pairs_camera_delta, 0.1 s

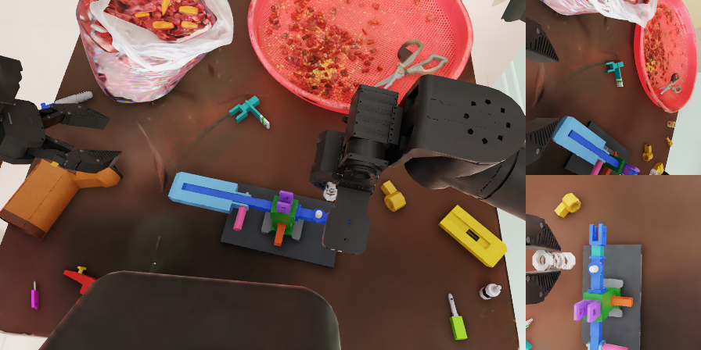R 116 13 714, 6 22 97, -98 -19 10, 24. L -262 -60 748, 67 2 74, 42 81 -41, 68. Camera 819, 0 -45 -89

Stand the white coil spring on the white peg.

R: position x=-3 y=+5 z=-3 rotation rx=+0.4 ry=+0.8 rz=+0.2 grip=-12 | L: position x=+0 y=+0 z=+0 grip=+1
